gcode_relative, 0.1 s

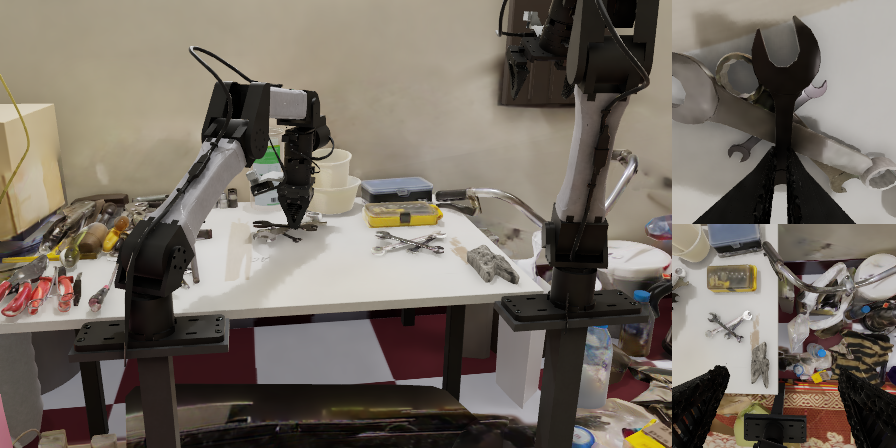R 272 -356 310, 44 2 -90, -2 -100 -3, 94. L 449 76 27, 3 7 -100, 97 -25 2, 11. Camera -845 166 456, 94 -13 -32, -14 -99 0

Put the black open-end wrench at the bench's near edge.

T2 G91 G1 X-0.1 Y0.1 Z-0.8 A0.0 B0.2 C0.0 S0.4
